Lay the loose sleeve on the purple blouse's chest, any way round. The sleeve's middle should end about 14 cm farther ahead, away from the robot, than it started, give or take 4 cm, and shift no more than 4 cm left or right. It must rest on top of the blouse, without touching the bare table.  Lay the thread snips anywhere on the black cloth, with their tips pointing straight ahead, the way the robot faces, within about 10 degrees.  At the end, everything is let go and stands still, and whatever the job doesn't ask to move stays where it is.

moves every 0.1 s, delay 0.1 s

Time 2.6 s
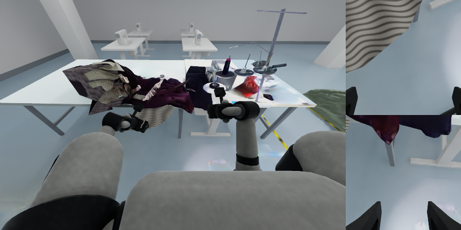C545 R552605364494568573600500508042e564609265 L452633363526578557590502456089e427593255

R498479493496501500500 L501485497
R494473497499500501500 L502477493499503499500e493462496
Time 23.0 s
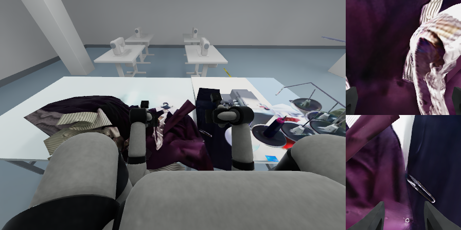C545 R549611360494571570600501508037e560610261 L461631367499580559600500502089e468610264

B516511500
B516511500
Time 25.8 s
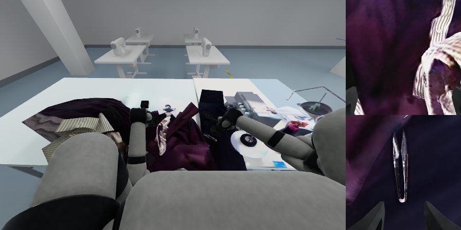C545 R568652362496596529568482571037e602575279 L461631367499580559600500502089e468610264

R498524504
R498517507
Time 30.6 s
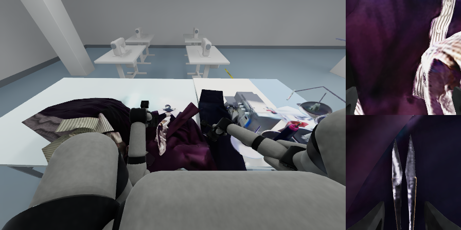C545 R567671366495596528567482572037e593582283 L461631367499580559600500502089e468610264

R501499498500500500464
R500500498500500500464
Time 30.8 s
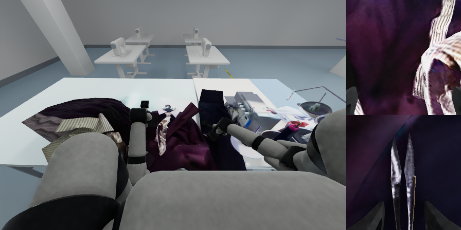C545 R567670366495596528567482572029e593582283 L461631367499580559600500502089e468610264

R500500499500500500478
R499500499500500500488
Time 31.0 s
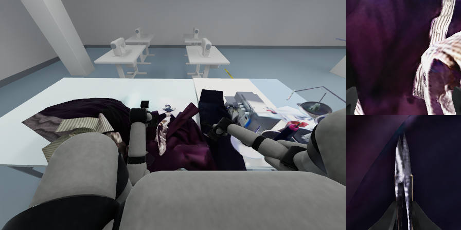C545 R567670366496596528567482572014e593582283 L461631367499580559600500502089e468610264

R499500499500500500488
R499500499500500500488
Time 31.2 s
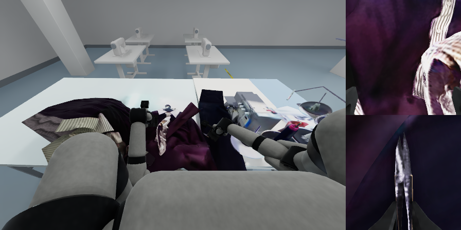C545 R567670366496596529567481572014e593582283 L461631367499580559600500502089e468610264

R500490500500504500490
R500480502501509500490
R500483506502514500490
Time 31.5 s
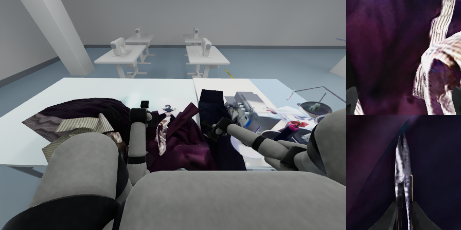C545 R566669364497596528569482570014e593582283 L461631367499580559600500502089e468610264

R504490508503517500490
R499497505503518501490
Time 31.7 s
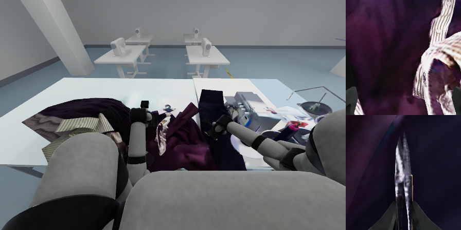C545 R568665366501595530576480562014e593584282 L461631367499580559600500502089e468610264

R496502500502518501490
R496500503503518501490
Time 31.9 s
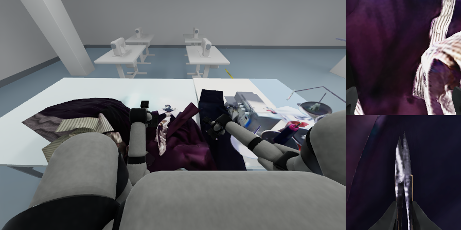C545 R569666366504595531582479554014e590587281 L461631367499580559600500502089e468610264

R497498506503518501490
R497498505503518501490
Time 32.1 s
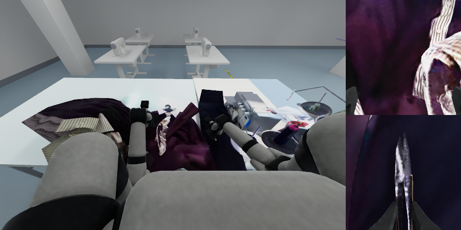C545 R569666366509594532589478539014e584593280 L461631367499580559600500502089e468610264

R496499504503519501490
R497501502502519501490
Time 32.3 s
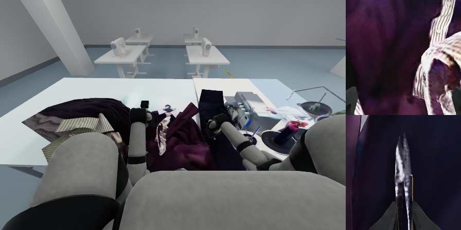C545 R568665368513593533593477527014e578597279 L461631367499580559600500502089e468610264

R498502502502518501490
R499503503502516501490e458512500
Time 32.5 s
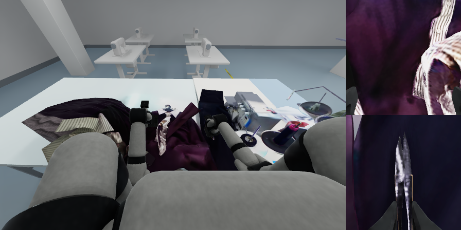C545 R567665368517593533596478514014e571600279 L461631367499580559600500502089e468610264

R500505503502515501490e458508502
R495507501500509502490
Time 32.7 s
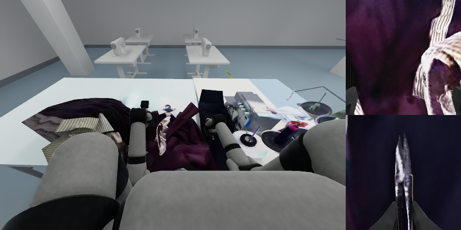C545 R569666369521592532597476503014e564602279 L461631367499580559600500502089e468610264

R495508501500504501490
R502505503501503499490
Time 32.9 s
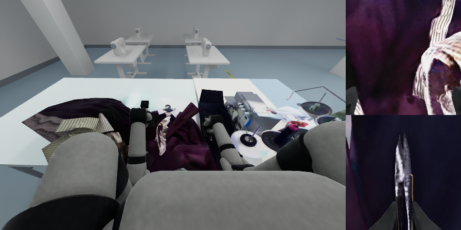C545 R566668368520593530598479499014e559603279 L461631367499580559600500502089e468610264

R506504503501503499490e485500501
R506503503e484500501
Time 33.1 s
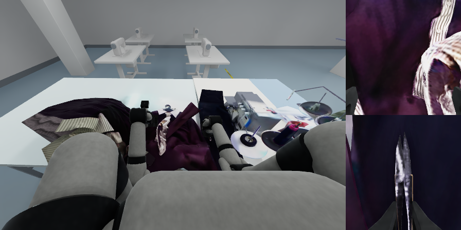C545 R567669369522593530598478497014e557603280 L461631367499580559600500502089e468610264

R498501502
R499500501
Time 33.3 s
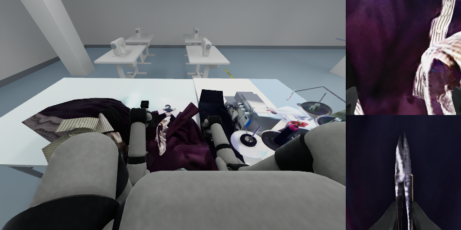C545 R567670369523593530597477496014e555603280 L461631367499580559600500502089e468610264

R502500500
R503500500
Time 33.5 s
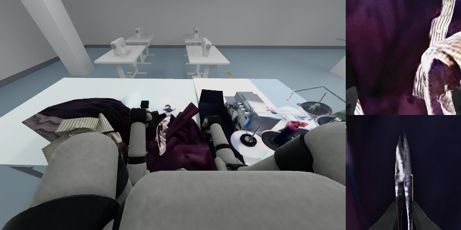C545 R566670369522593530598478496014e554603280 L461631367499580559600500502089e468610264

R503501500
R503500500
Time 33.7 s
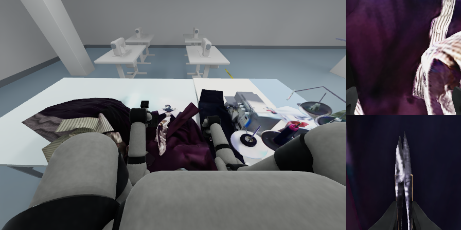C545 R567670369522593530598478496014e554603280 L461631367499580559600500502089e468610264

R502499500
hold
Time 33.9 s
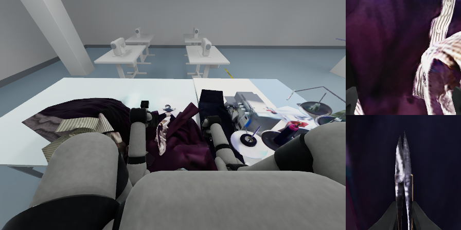C545 R567670369522593530598478496014e554603280 L461631367499580559600500502089e468610264

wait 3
R500500500500501500522
R500499500500501500522
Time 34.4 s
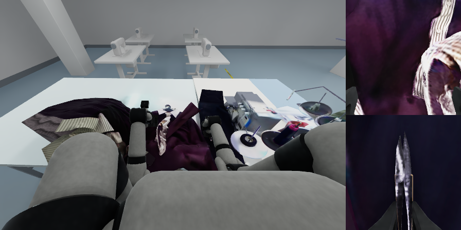C545 R567670369522593530598478496014e554603280 L461631367499580559600500502089e468610264

R500498500500500500518
R499498501
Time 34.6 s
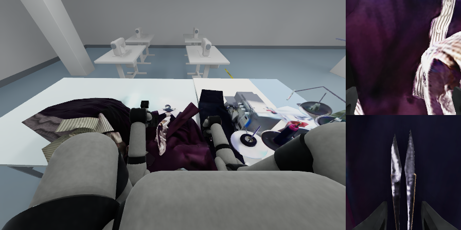C545 R568670369522593530598479495032e554603280 L461631367499580559600500502089e468610264

R499481495501500500506e493504491
R499463489501500500506e495508485
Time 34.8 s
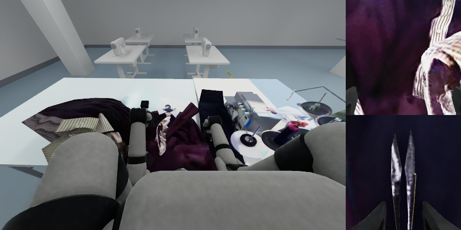C545 R568669368523593530597478495035e554603279 L461631367499580559600500502089e468610264

R496450485501500501510
R494448483500499501508
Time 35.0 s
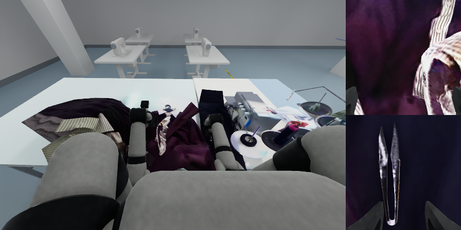C545 R570664366524592530597477494039e553605276 L461631367499580559600500502089e468610264

R500467489500499500505
R505489496e514498500
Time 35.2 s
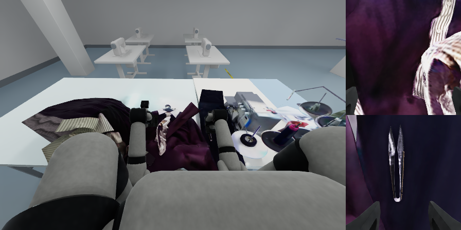C545 R566651364521593532598480494045e556606274 L461631367499580559600500502089e468610264

R503500499
hold
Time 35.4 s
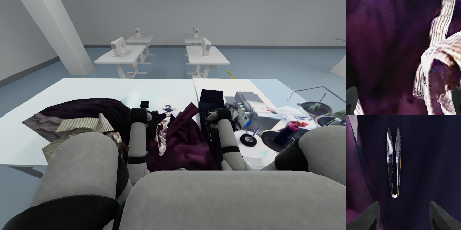C545 R567650363521592532598479495046e559606274 L461631367499580559600500502089e468610264

hold
hold
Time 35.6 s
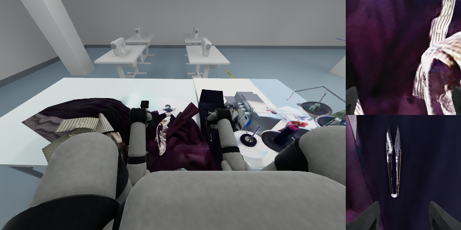C545 R567650363521592531598479495046e559606274 L461631367499580559600500502089e468610264

hold
hold
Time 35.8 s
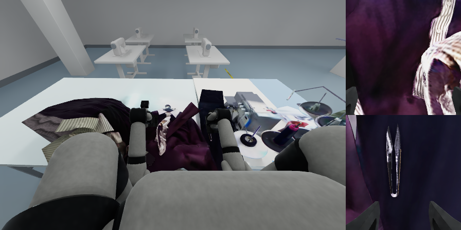C545 R567650363522593531598479495046e559606274 L461631367499580559600500502089e468610264

hold
hold
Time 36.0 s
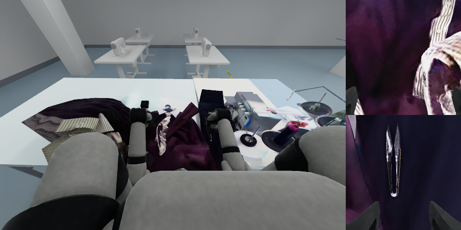C545 R567650363522593531598479495046e559606274 L461631367499580559600500502089e468610264

hold
hold
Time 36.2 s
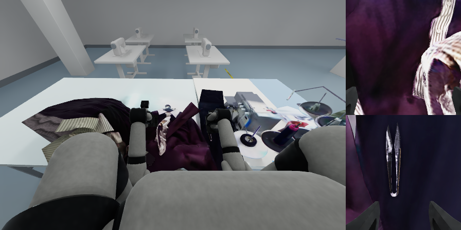C545 R567650363522593531598479495046e559606274 L461631367499580559600500502089e468610264

hold
hold
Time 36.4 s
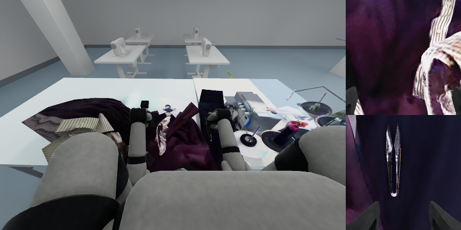C545 R567650363522593531598479495046e559606274 L461631367499580559600500502089e468610264

hold
hold
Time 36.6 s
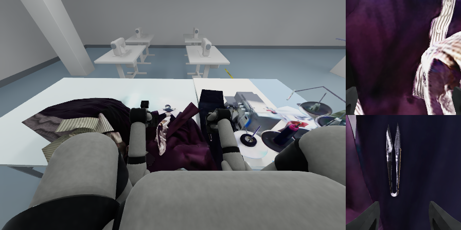C545 R567650363521593531598479495046e559606274 L461631367499580559600500502089e468610264

done
